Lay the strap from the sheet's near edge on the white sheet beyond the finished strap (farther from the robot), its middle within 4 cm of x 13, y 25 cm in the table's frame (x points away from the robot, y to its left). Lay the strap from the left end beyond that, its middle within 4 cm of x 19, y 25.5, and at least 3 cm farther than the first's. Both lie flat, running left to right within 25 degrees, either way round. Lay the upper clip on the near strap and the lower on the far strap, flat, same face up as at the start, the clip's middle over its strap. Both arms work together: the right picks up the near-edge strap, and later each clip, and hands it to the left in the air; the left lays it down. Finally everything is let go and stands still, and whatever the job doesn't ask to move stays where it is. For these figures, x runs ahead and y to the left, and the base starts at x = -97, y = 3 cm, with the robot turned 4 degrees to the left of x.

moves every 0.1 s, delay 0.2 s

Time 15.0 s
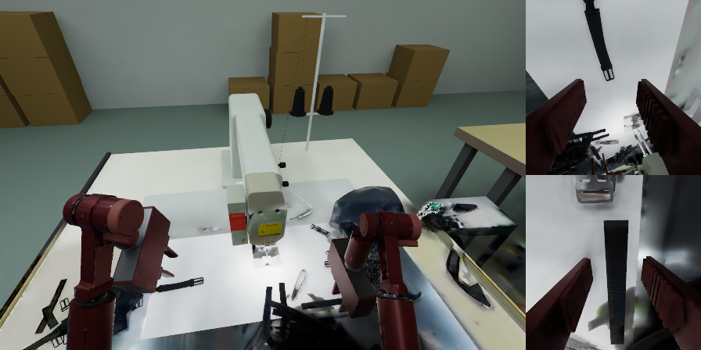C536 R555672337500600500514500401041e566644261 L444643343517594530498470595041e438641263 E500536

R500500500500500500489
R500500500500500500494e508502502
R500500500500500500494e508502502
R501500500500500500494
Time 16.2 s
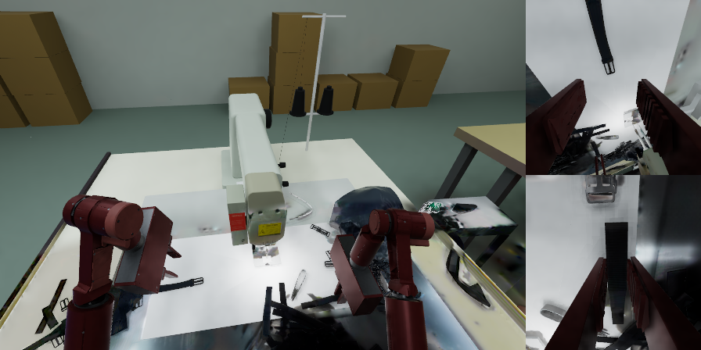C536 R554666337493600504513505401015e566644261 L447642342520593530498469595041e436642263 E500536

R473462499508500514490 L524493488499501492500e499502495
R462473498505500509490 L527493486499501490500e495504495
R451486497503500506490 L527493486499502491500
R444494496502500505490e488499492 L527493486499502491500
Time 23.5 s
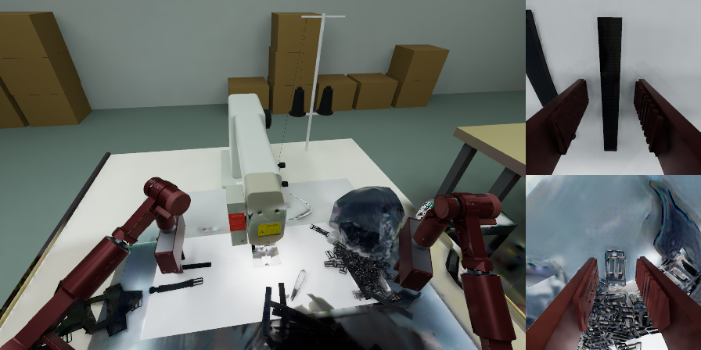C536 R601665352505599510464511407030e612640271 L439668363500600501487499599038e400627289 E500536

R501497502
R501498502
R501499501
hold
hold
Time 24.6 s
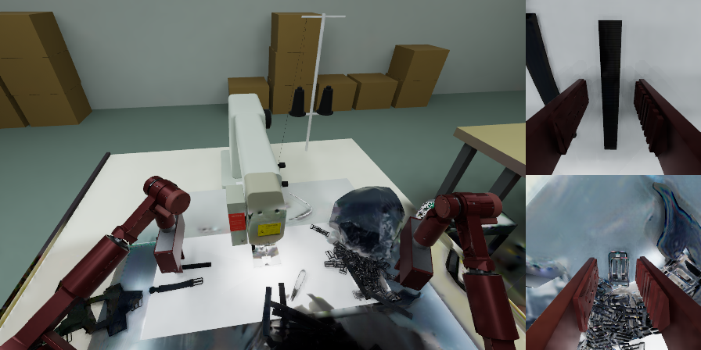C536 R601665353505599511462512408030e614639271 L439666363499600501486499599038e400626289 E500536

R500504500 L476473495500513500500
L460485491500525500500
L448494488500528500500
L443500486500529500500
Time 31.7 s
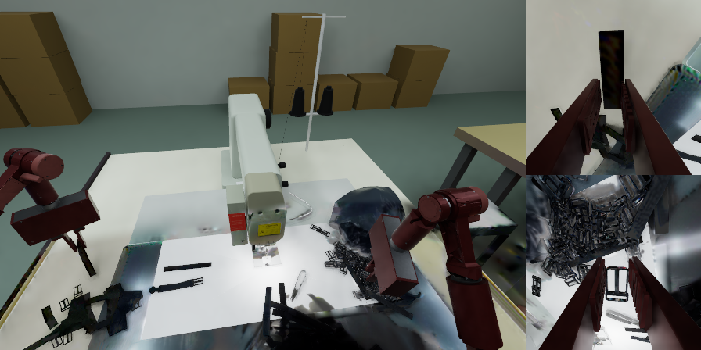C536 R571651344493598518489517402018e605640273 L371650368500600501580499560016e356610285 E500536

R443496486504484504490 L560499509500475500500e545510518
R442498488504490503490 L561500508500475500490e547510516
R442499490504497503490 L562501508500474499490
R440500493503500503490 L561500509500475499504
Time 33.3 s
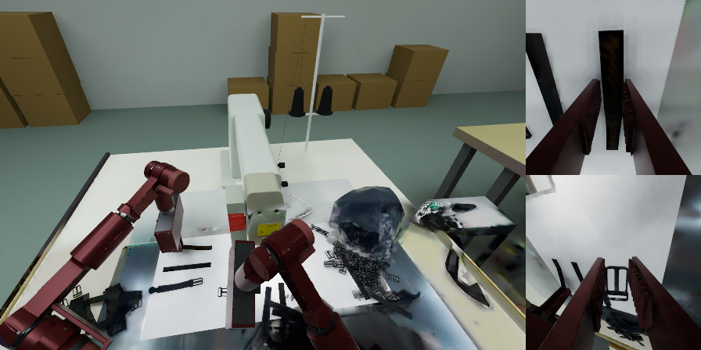C536 R481652333475590534501536407018e559639266 L435666378501600501486499599016e402619297 E500536

L499501500500500500525
L500500500500500500510
Re507498509
Re508498510 L500493500
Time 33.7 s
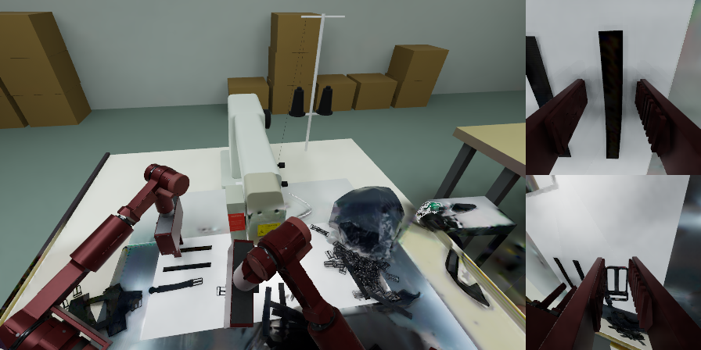C536 R481651334474590535501537407018e562638269 L434668378501600501486499599040e402619297 E500536

L500486500
L502475495
L505467490501500499500
L514474475505502496500
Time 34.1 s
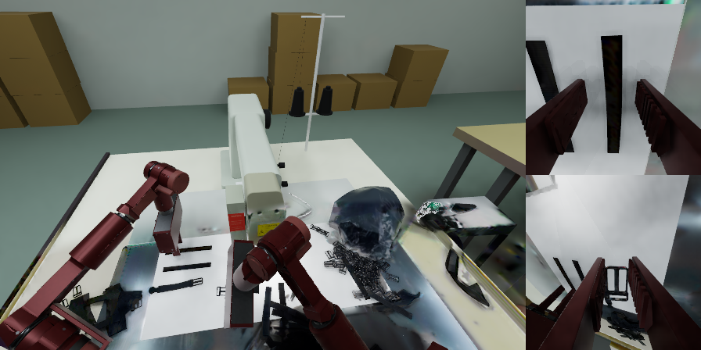C536 R481651334474590535501536407018e563637271 L434664377500600500486500599040e402619297 E500536

Re506498508 L522483461508504494500
Re506498508 L525490454509504493500e504538462
L527492451509504492500e507537459
L527495448508504493500
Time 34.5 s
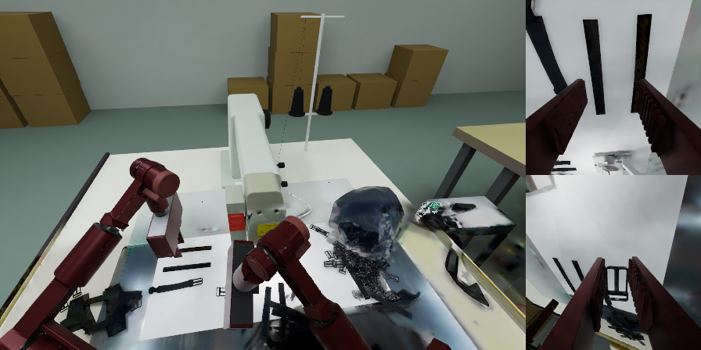C536 R481652333474590535501536407018e564637272 L441653365506599509490491599040e401626290 E500536

L528492450509504493500
L531494455509504493500
L534497459508504493500
L538500472504502496500
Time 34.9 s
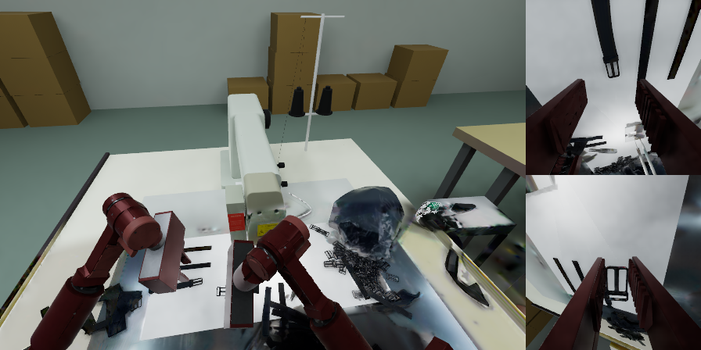C536 R481652334474590535502536407018e565637273 L452650345518596522493479597040e403639273 E500536

L541503482
L532502491
Re504498505 L520502496
Re504498505 L510501499
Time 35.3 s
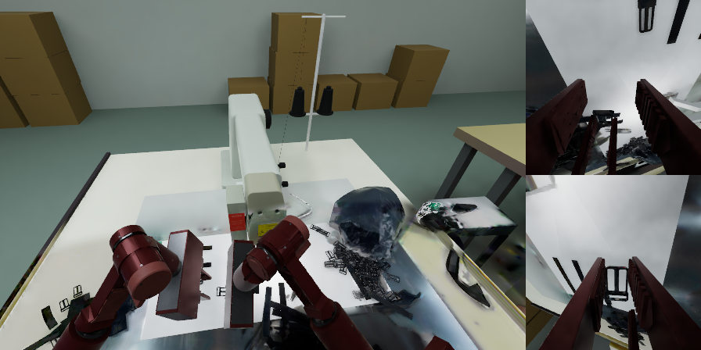C536 R481652333475590535501536407018e565637273 L468649334523593527495473596040e409643265 E500536

L503500500e497498504
Le496499504
hold
hold
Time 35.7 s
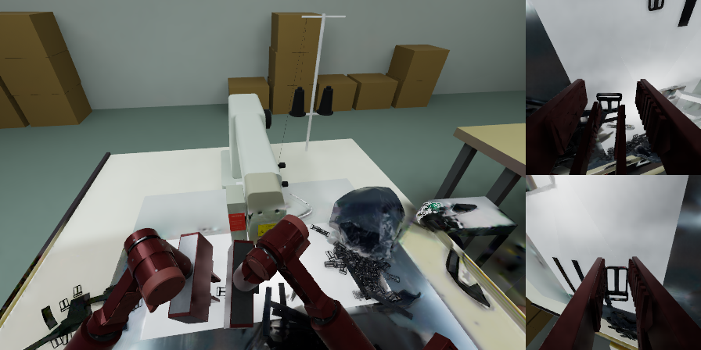C536 R481652333474590535501536407018e566637274 L473650333523593527495474596040e412643265 E500536

hold
L501501500
L502502500
L503503500
L503503500
L503503500
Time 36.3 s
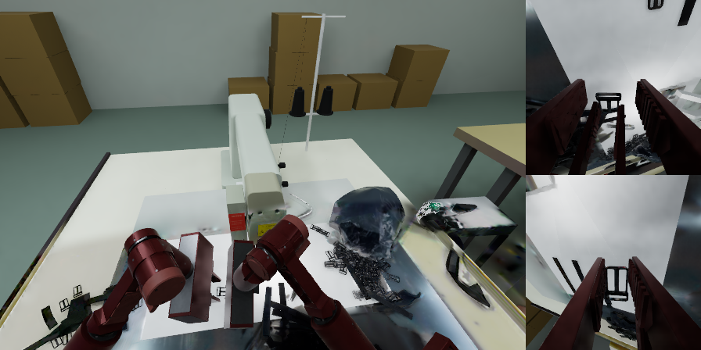C536 R481652333475590535502536407018e566637274 L473650333524593527495473596040e411643266 E500536

L503503500
L502502499500500500471e495499503
L501501499500500500471e495498504
L500500500500500500490
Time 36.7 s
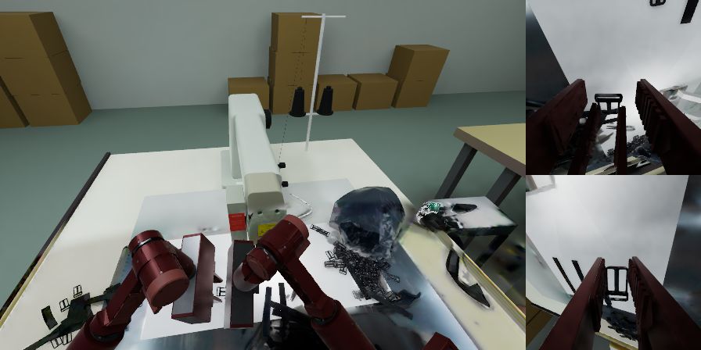C536 R481652333475590535501536407018e566637274 L474651333523593527495474596030e411643265 E500536

L500500501500500500491
L500501500500500500491
L500500500500500500492
R500500500500500500514
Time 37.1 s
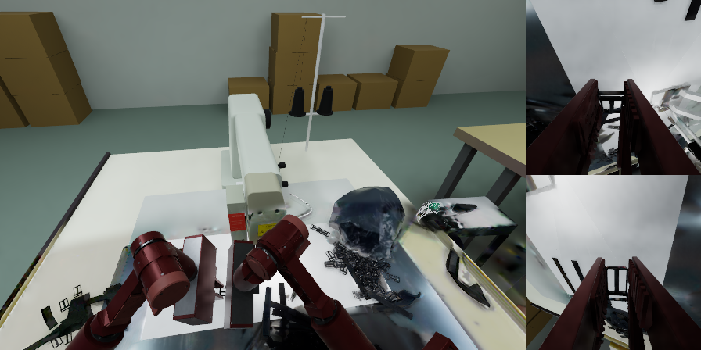C536 R481652333475590535501536407018e566637274 L475651333524593527495474596020e410643266 E500536

R500500500500500500514
R500500500500500500505
hold
R509500500 L493500501
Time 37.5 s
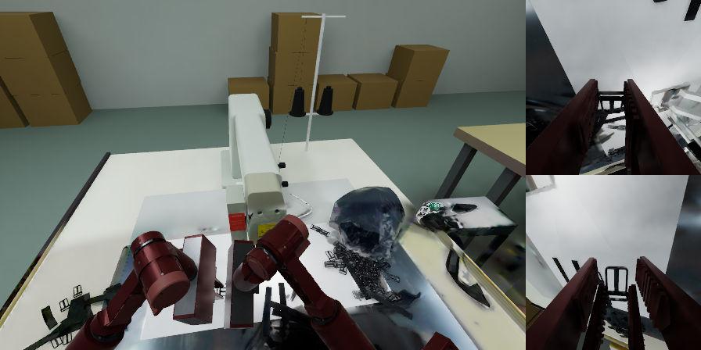C536 R481652333475590535501536407031e566637274 L475651333524593527495474596020e410643266 E500536

R517499500499499499500 L486500501
R534499501497498497500 L473501504
R548497502496497496500 L461502508
R556497503496496496500 L459504518496499500490
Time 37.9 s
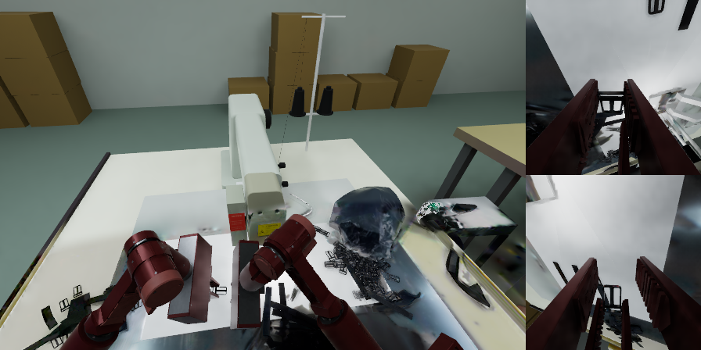C536 R486652333475591533503535406031e570637275 L470651334523593527495473596020e407643266 E500536

R559497503496496496500e527506498 L460505527492498500490
R561497503496496496500e525506497 L465506538490497499490e497486526
R561497503496497496500 L470507545488496499490e501481534
R562498504496497495500 L475511544487495499490
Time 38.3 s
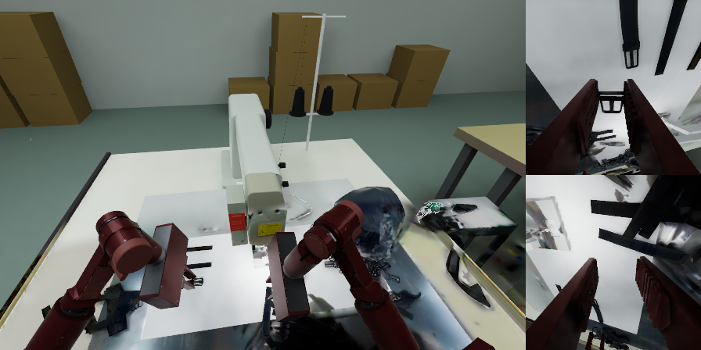C536 R511652334479594526513529405031e583641277 L453656342523595520492481598020e401643268 E500536

R561498504496496495500 L477513543488496499490
R562501507496500496500 L485519528493498499490
R561503509496503496500e529499498 L493523515
R559505511495509497500e524499498 L497521505
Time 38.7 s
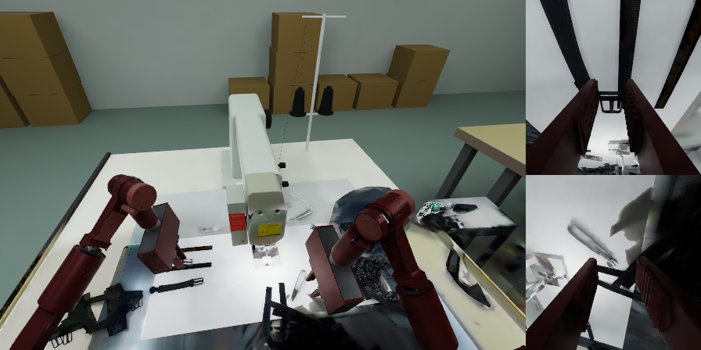C536 R537651335485597519520522404031e597641278 L443661359524597505486499599020e400635281 E500536

R558507513494516498500 L499516501
R558509515494518498500 L500511500
R558510516494517497500 L500507499
R558511517493517497500 L500503500
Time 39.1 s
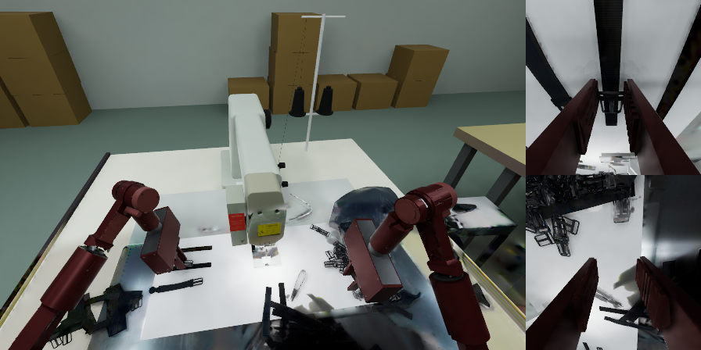C536 R561651341491599513504514401031e607638277 L442666363525597504487499599020e398633283 E500536

R558511517493518498500
R557510516494517498500
R557511516494517497500
R541518512496513498500
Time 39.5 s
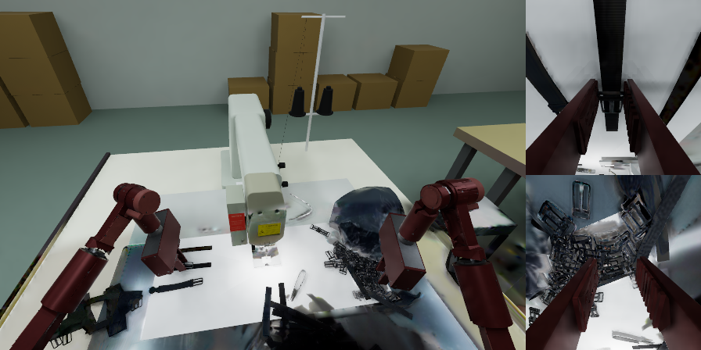C536 R587656347497600504478504403031e616635277 L442668363525597504487500599020e398633282 E500536

R525524508498508499500
R512522503499503499500
R504517500
R501512500
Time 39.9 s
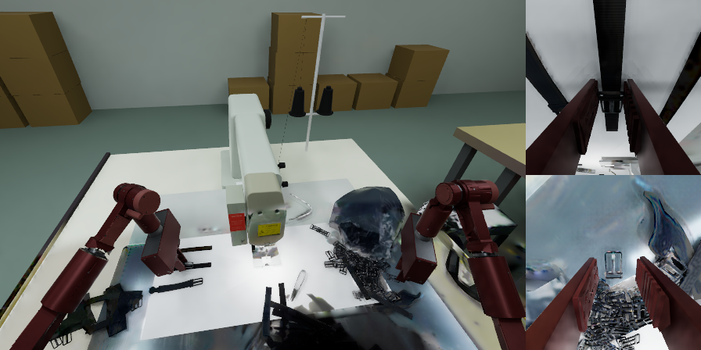C536 R602663352500600500462500408031e621633277 L442668363525597504487500599020e398633282 E500536

R500508500
R500504500
hold
hold
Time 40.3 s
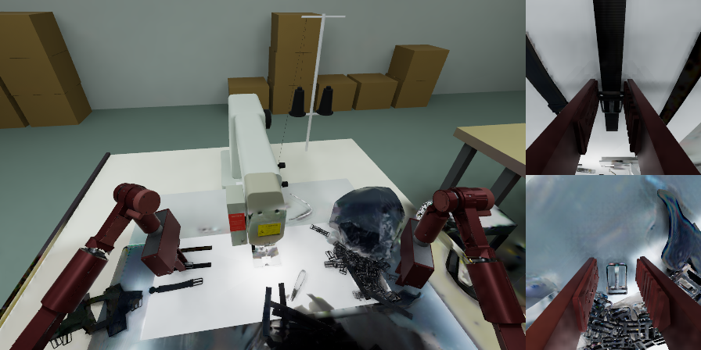C536 R603668353500600500461500408031e622635275 L442668363525597504487500599020e398633282 E500536

hold
R499501500 L500500500500500500522
R499503499 L500500499500500500522
R500504499 L500500499500500500508
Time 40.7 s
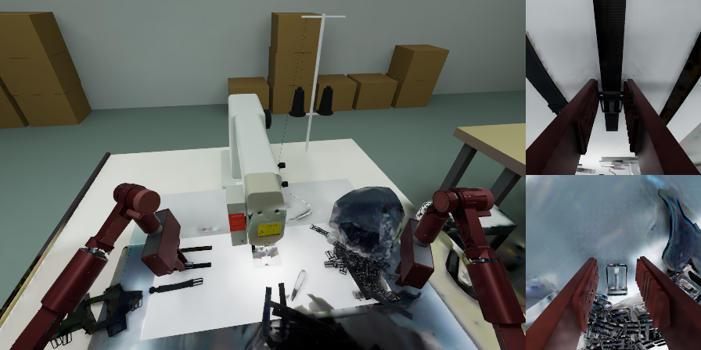C536 R603668353500600500461500408031e622635275 L442668363525597504487500599026e398633282 E500536

R500505500
R500503500
R500502500
hold
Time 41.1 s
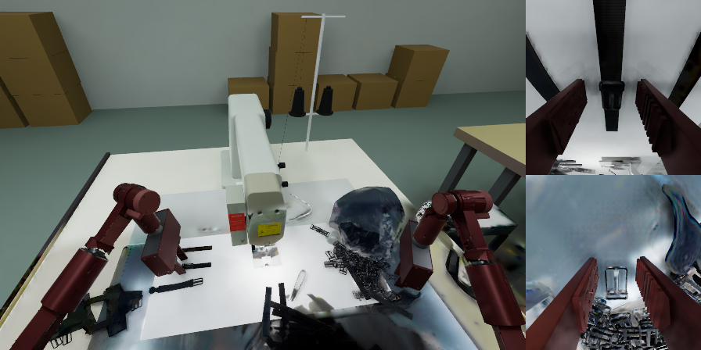C536 R603670352500600500461500408031e622635274 L442668363525597504487500599040e398633282 E500536

R500502500
R500502500500499500479
R500501500500499500479
R499501498499500500492
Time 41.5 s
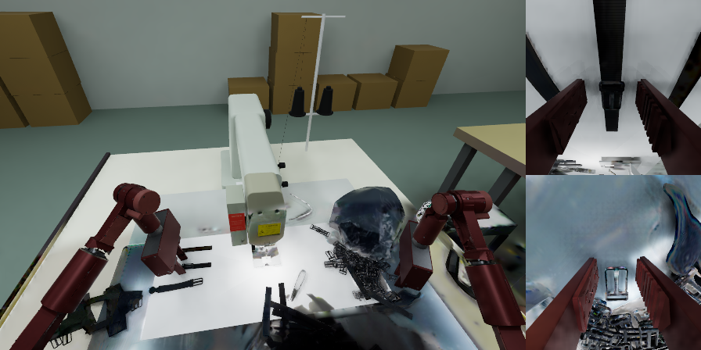C536 R603670353500600500462500408024e622635274 L442668363525597504487500599040e398633282 E500536

R499500499500500500493
R500500500500500500493
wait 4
R500495499 L500494500
R500489499 L500487500
R498479500 L502476497
R497469500 L505468493
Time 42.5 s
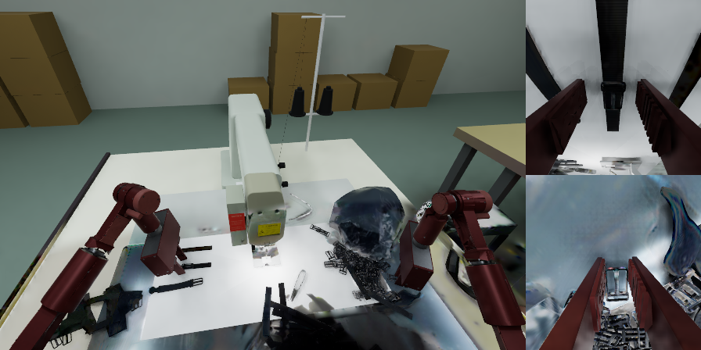C536 R603669352500600499462499407018e622635275 L441667363524597503487500599040e398633282 E500536

R484468497502496501490 L513473479505502501500
R472470493504492502490 L522480466511503501500
R458481489506489503490 L527487457512504501500
R448490486508486503490 L528492454511504501500
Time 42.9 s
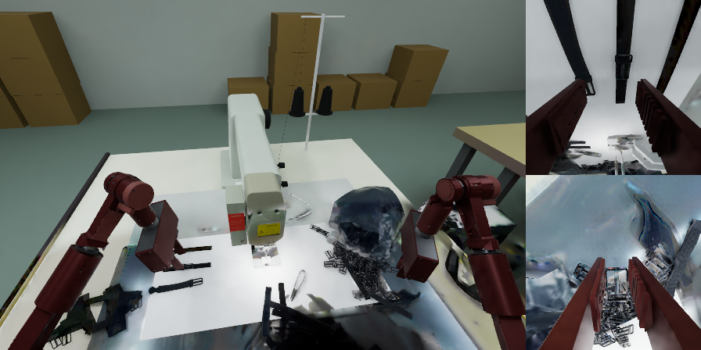C536 R598657351500600501466501406018e620633278 L445655357523597509488494599040e400634281 E500536

R444494484507485504490 L533495458510503500500
R443493484507486504490 L537497463510503500500
R444494484507486503490 L539498476505502500500
R443494484507485503490 L540502486
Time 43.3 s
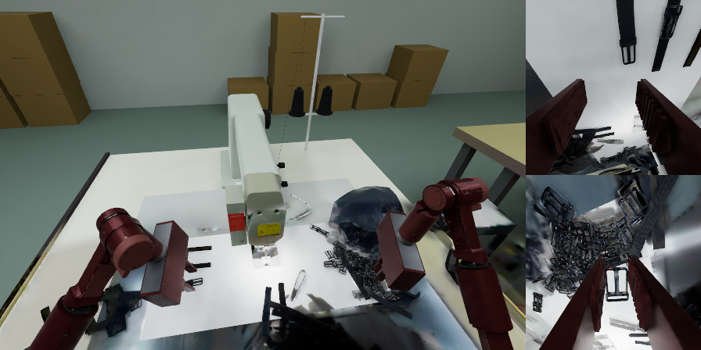C536 R577652345493599511485510402018e613636277 L458651339523594524493477597040e403642268 E500536

R443495485507485504490 L529502493
R443496487507485504490 L519501497
R442498489505491503490 L509500499
R442499491502497502490 L502500499
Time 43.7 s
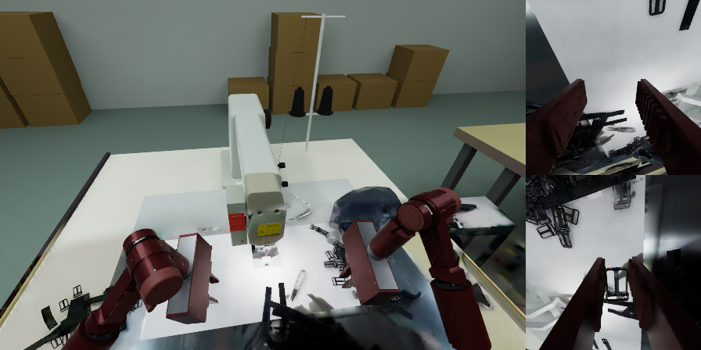C536 R552649339485597519506520402018e603640274 L472651333523594526495474597040e410643265 E500536

R441500493501500502490
R440500495501501503490
R441502496500501503490 Le495498504
R441502497500501503490 Le494498504
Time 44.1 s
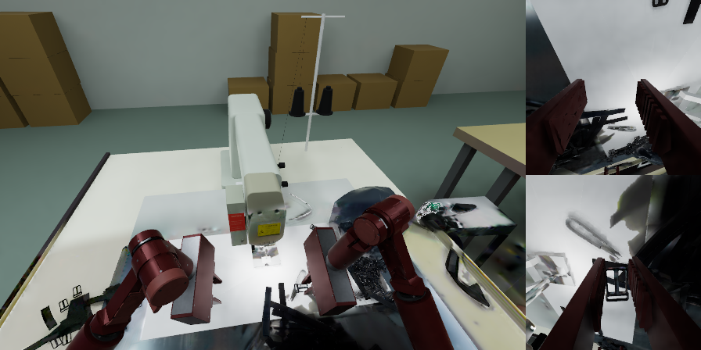C536 R527650335480596522510524403018e589640274 L473651333523594526495474597040e411643265 E500536

R440502497501501503490e457495494
R440502497501502502490e457493493
R443501497500502502490
R448501497500501502490
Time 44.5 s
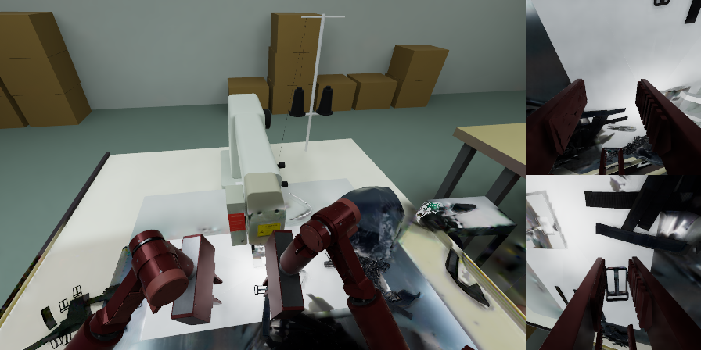C536 R501651334477595523506525403018e572638273 L474651333523594526494475597040e410643266 E500536

R464501498
R476500498
R489500500
R498499500e503500503
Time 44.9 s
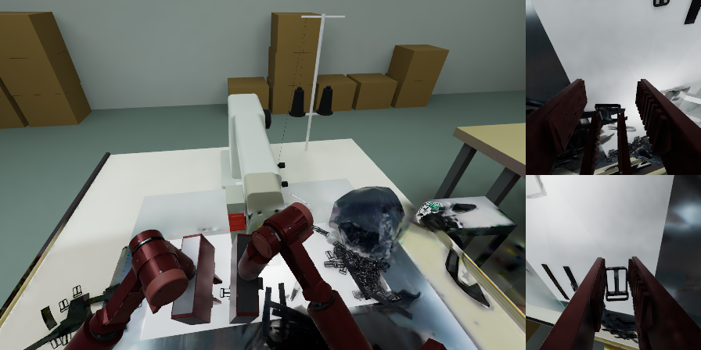C536 R483652333476594523504525403018e560635272 L474651333523594526494475597040e410643266 E500536

Re504501503
hold
hold
hold
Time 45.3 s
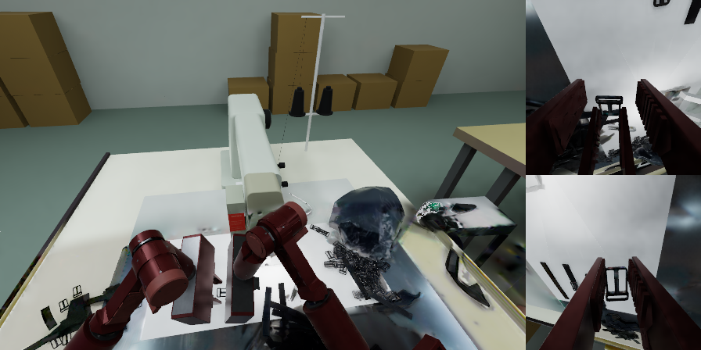C536 R481652333476594524504525403018e559634273 L474651333523594526494475597040e410643266 E500536

L502500500
L503500500
L503500499
L503500499
L502500500500500500470
L500500500500500500470
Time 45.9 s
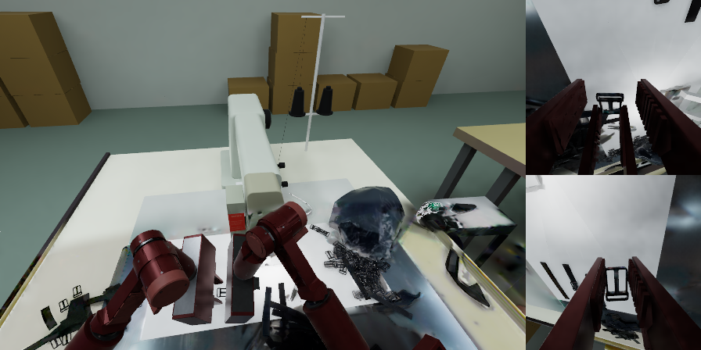C536 R481652333476594524504525403018e559634273 L474651333523594526494475597040e410643266 E500536

L499500499500500501489
L500500500500500500492
L500500500500500500492
L500500500500500500492
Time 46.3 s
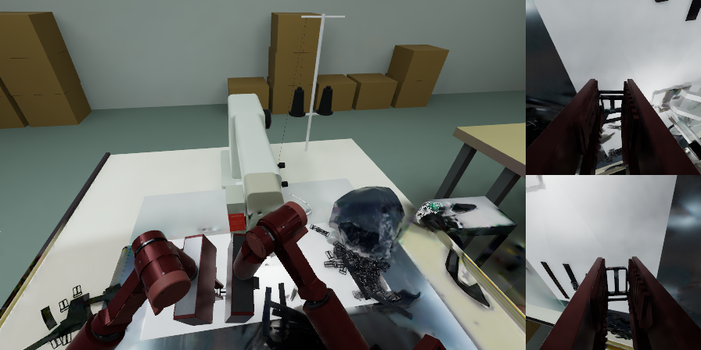C536 R481652333476594524504525403018e559634273 L475651333523594526494475597020e411643266 E500536

R500501500500500501523
R500501500500500501523
R500500500500500500509
hold
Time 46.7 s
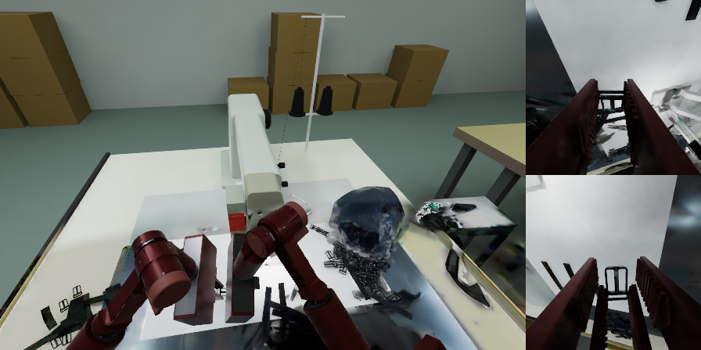C536 R481652333475594524504526403035e560634273 L475651333523594526494474597020e411643266 E500536

R509498499e511501505 L492501500
R518497498e517504505 L485501501
R537494497 L472500506
R551491495 L460501510
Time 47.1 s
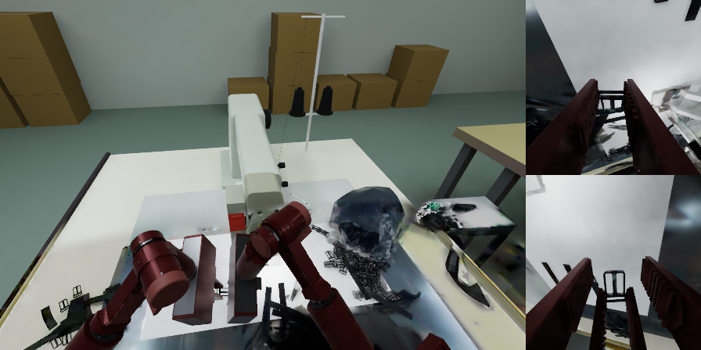C536 R483651333475594524504526403040e563635274 L473651333523594526495474596020e409643266 E500536

R556491495 L459503521498499500490
R557490495 L462504531495498500490
R541493496 L469505541492497500490
R526495498 L474506550491497499490e502481533
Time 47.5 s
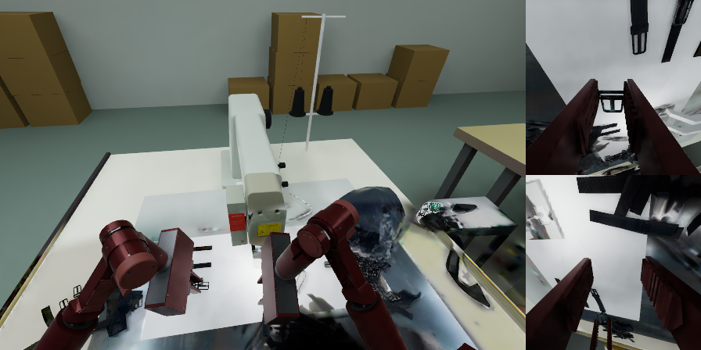C536 R504647330475594524504526403040e574639274 L458652339523594524494477597020e401642268 E500536

R512498499 L477506553492497499490e504477536
R503500500 L477504554492496499490
L478506550492497499490
L479508548492497499490
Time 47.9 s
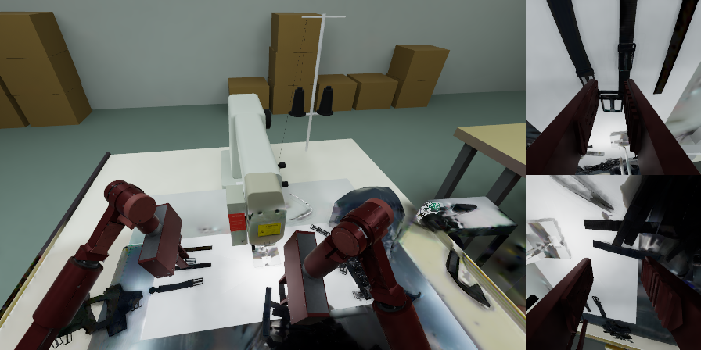C536 R514645330476594524504526403040e581640273 L446655360523596513490490599020e400634281 E500536

L487516533495498500490
L493523518498499500490
L497521507
L499516502
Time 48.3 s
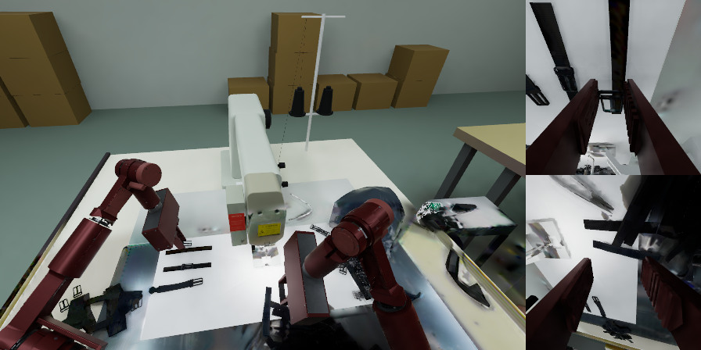C536 R514645330476594524504525403040e581640273 L439661377524597505486499599020e399623293 E500536

L500510501
L500508499
L500504500
hold
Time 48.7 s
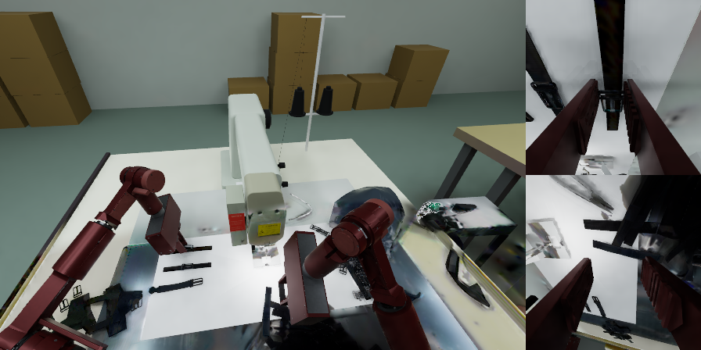C536 R514645329476594524504525403040e581640273 L438667378524597504486500599020e399624292 E500536

hold
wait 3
L500500501
L500500501500500500522
L500500501500500500522
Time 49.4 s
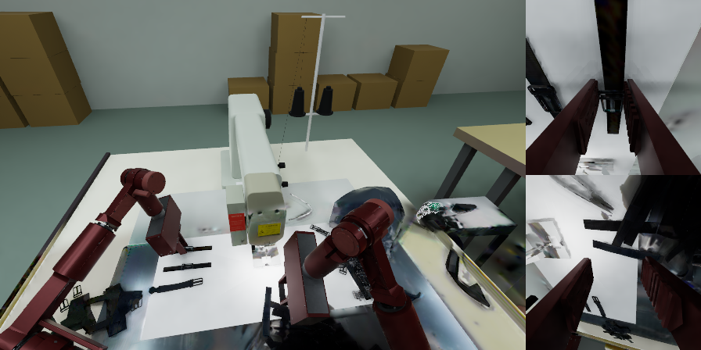C536 R514645329476594524504525403040e581640273 L438668378524597503486500599020e399624292 E500536

L500500501500500500508
hold
L500492500
L500484500
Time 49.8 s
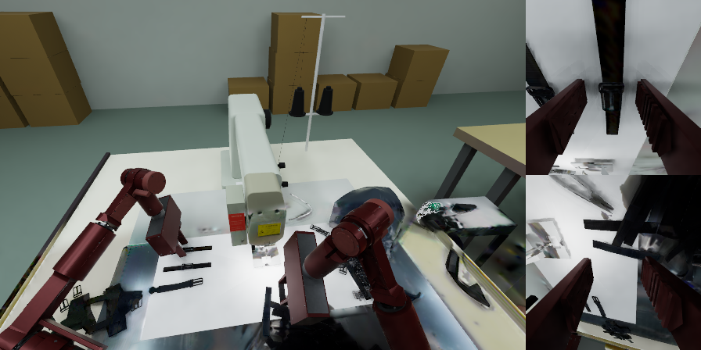C536 R514645329476594524504525403040e581640273 L438668378524597503486500599040e399624292 E500536

L494472498500500499500
L488462496500500498500
L476465492501500493500
L465473487502500489500
